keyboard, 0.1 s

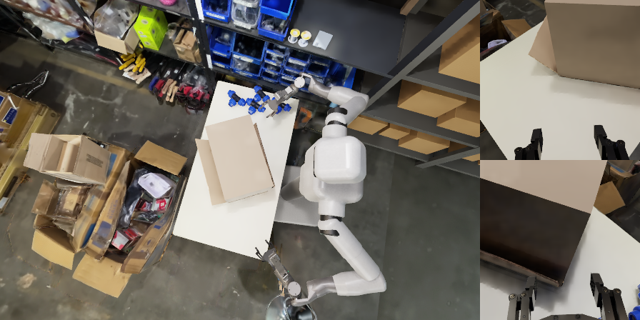R 155 1333 609, -74 48 -47, -59 -15 79, 59. L 118 1300 -149, -51 51 69, 82 5 57, 56. Camera 1588, 0 97 23, 100 0 0

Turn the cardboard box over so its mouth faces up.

R> a1 f2 s1 q1 x8 L> d1 f3 w5 e1 x8
